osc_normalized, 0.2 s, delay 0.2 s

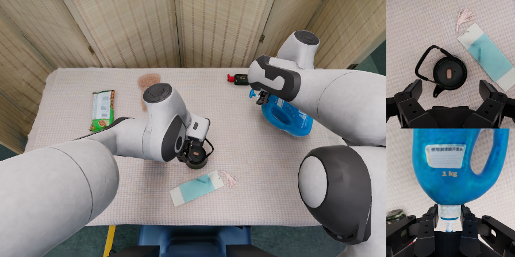R 661 -304 111, 4 10 -99, -93 36 0, 31. L 437 -18 146, -7 -22 -97, -94 33 0, 85. Camera 196 -33 857, 41 2 -91, -1 -100 -2

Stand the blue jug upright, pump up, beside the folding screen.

[-0.031, -0.077, 0.098, 0.116, -0.057, -0.006, 0.99, 0.000, 0.000, 0.000, 0.000, 0.000, 0.000, -1.00]
